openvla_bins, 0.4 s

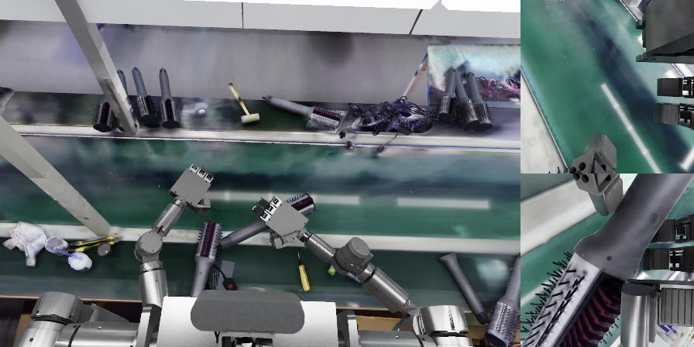R 32 165 1182, -23 22 95, 36 93 -12, 38, tips -59 -67 136, -70 -117 137, -41 -124 129, -6 -90 63. L -223 75 1206, -18 49 85, 1 -87 50, 61, tips -57 77 133, -68 144 127, -47 172 130, -11 105 33. Camera 1227, 2 -48 -87

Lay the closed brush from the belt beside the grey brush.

129 142 123 147 120 87 46 128 128 128 128 128 128 128 128 128 128 128 128 128 128 128 128 128 128 123 128 128 128 128 128 128 128 128 128 128 128 128
